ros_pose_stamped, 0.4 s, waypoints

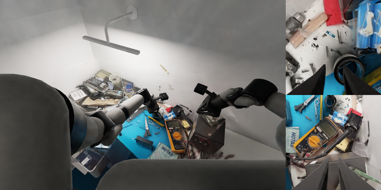R 433 -204 202, 26 39 -88, 82 -57 -1, 16. L 564 -18 31, 13 -39 -91, -95 -31 -1, 28. Base. Camera 65 61 680, 70 0 -71, 1 -100 0
right_pose: {position: {x: 0.4328, y: -0.2042, z: 0.2019}, orientation: {x: -0.860, y: -0.448, z: -0.212, w: 0.119}}
right_gripper: {position: 0.0156}
left_pose: {position: {x: 0.5635, y: -0.0179, z: 0.0313}, orientation: {x: 0.790, y: -0.575, z: 0.174, w: 0.122}}
left_gripper: {position: 0.0282}
base: {forward: 0.0000, left: 0.0000, turn_left: 0.000}

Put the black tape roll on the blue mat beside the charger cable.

right_pose: {position: {x: 0.4328, y: -0.2043, z: 0.2020}, orientation: {x: -0.860, y: -0.448, z: -0.213, w: 0.119}}
right_gripper: {position: 0.0167}
left_pose: {position: {x: 0.5612, y: -0.0172, z: 0.0251}, orientation: {x: 0.791, y: -0.573, z: 0.173, w: 0.122}}
left_gripper: {position: 0.0285}
base: {forward: -0.0001, left: 0.0000, turn_left: 0.000}
